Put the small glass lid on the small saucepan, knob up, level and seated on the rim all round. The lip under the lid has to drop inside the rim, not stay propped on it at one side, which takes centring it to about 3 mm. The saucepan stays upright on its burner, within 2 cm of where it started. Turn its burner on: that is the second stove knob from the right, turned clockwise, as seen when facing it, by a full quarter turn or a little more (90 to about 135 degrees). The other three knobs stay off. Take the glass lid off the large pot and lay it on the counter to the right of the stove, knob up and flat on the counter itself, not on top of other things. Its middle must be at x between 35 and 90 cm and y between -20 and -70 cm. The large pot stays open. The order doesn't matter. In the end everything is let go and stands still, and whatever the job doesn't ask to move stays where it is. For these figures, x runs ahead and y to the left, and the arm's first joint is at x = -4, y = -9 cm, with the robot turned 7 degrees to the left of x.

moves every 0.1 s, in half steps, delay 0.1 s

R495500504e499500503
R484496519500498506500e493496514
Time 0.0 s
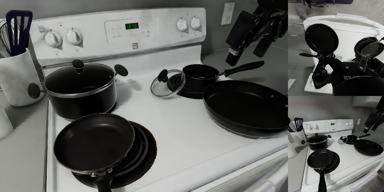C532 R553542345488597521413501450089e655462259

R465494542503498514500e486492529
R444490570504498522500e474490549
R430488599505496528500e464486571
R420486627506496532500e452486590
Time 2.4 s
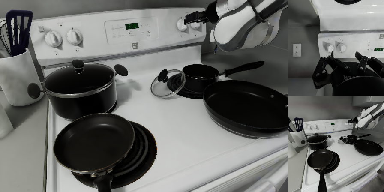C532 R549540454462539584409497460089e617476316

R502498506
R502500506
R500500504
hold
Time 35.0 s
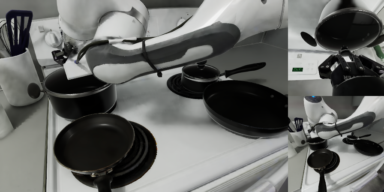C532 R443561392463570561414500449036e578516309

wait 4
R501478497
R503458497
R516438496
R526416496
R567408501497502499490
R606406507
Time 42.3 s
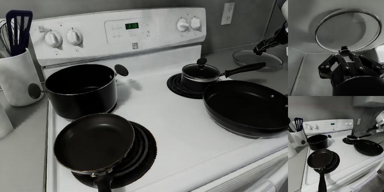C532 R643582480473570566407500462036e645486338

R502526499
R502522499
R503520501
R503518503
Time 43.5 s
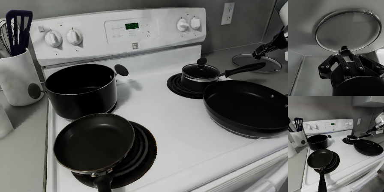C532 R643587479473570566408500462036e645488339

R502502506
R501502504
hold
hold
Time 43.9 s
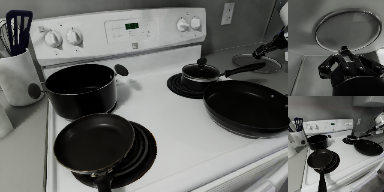C532 R643587480473570566407500462036e646488340

hold
R499502498500500500530
R499502498500500500530
R499502498500500500530
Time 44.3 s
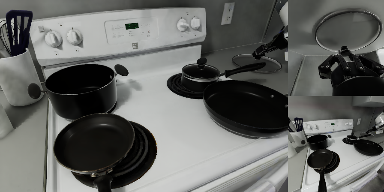C532 R643586480473570566407500462040e646488340

R498508494498500501523
R500516489496500500514
R499518487496500500505
R500516489
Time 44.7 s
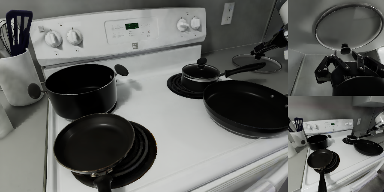C532 R643585481473569567407500462067e646488340

R500514489
R501508493
R500502496
hold
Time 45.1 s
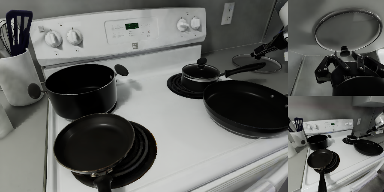C532 R643587480473570566407500462066e646489340

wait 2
R503474492
R505452485
R510412472
R511378457
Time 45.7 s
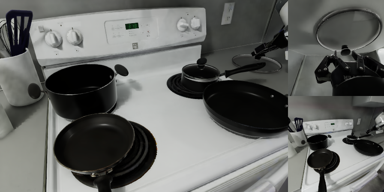C532 R644584480474570566407500463066e646487338

R508376451
R503388447
R499430455
R497468465
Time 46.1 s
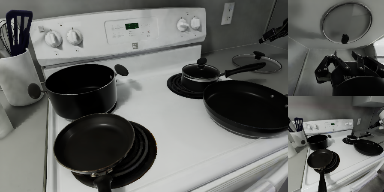C532 R646567477474569567407501463066e646479331

R494494474
R493506483
R493504488
R495498493
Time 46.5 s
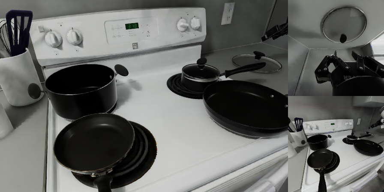C532 R646566474474570566407500463066e646477327

R497492497
R499490498
R500494500
hold
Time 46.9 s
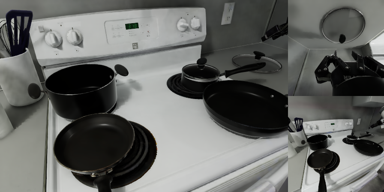C532 R646565473473570566407500462066e646476327

hold
hold
hold
hold
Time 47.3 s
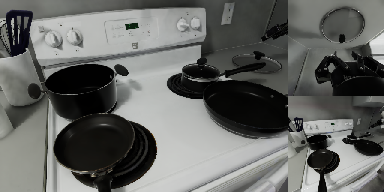C532 R646565473473570566407499462066e646476327

hold
hold
hold
hold
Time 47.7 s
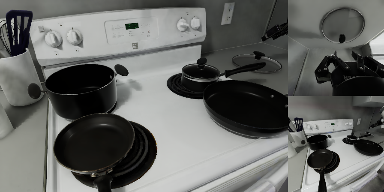C532 R646565473473570566407499462066e646476327

hold
hold
hold
hold
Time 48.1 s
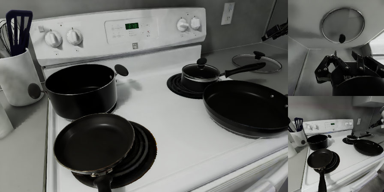C532 R646565473473570566407499462066e646476327

done
